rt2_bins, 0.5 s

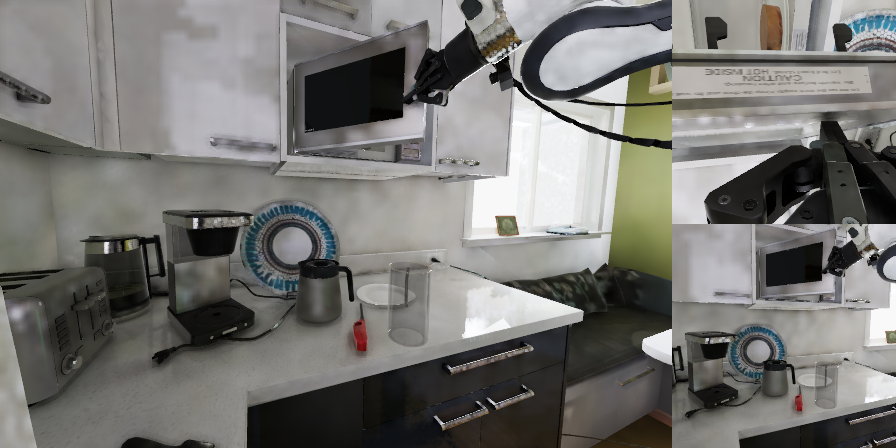R 538 302 616, 95 19 -24, -23 -7 -97, 0. Camera 49 668 368, 93 -35 -9, -35 -94 1

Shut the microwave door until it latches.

0 161 96 128 128 126 128 255
